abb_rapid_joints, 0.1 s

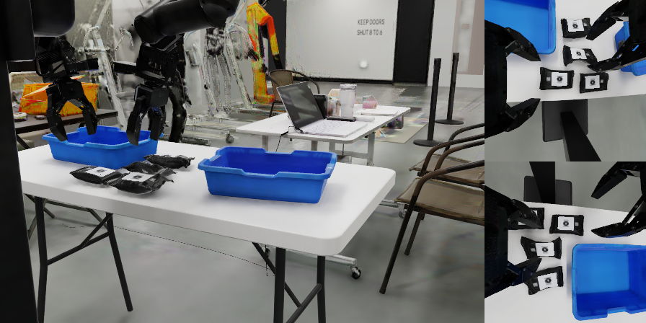R joints -62 -20 88 -98 -27 66 30, 342 31 102, -4 24 -97, 100 2 -3, 80. L joints -13 59 -48 -128 -18 50 -59, 258 183 108, 0 -28 -96, -100 1 0, 93. Camera -666 -821 382, 85 46 -25, 48 -88 0
T_ROB_R: MoveAbsJ [-62.1,-20.0,88.3,-97.5,-27.1,65.8,30.2], vmax, fine, tool0;
T_ROB_R: g_MoveTo 80.0;
T_ROB_L: MoveAbsJ [-13.3,58.9,-47.9,-127.6,-18.0,49.9,-59.5], vmax, fine, tool0;
T_ROB_L: g_MoveTo 92.6;

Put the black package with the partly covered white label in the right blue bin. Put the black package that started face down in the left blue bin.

T_ROB_R: MoveAbsJ [-61.8,-19.1,87.5,-96.5,-25.5,66.1,30.3], vmax, fine, tool0;
T_ROB_R: g_MoveTo 79.1;
T_ROB_L: g_MoveTo 93.2;
